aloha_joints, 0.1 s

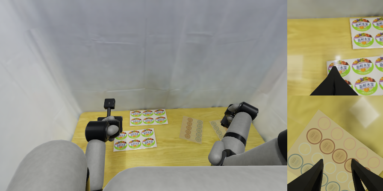R joints 0 -13 39 -93 -7 66 6, 474 -389 38, 28 -25 -93, -67 -75 0, 41. L joints 31 13 2 -143 7 70 2, 446 210 134, 65 0 -76, 1 -100 0, 0. Torso joints 705. Base. Camera 63 64 703, 70 1 -71, 0 -100 -1
[0.535, 0.235, 0.040, -2.495, 0.119, 1.214, 0.033, 0.00, -0.009, -0.222, 0.687, -1.628, -0.117, 1.161, 0.101, 0.45, 0.705, 0.000, 0.000, 0.000]

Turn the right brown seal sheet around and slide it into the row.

[0.535, 0.235, 0.040, -2.495, 0.119, 1.214, 0.033, 0.00, -0.009, -0.225, 0.687, -1.628, -0.114, 1.161, 0.101, 0.47, 0.705, 0.000, 0.000, -0.001]
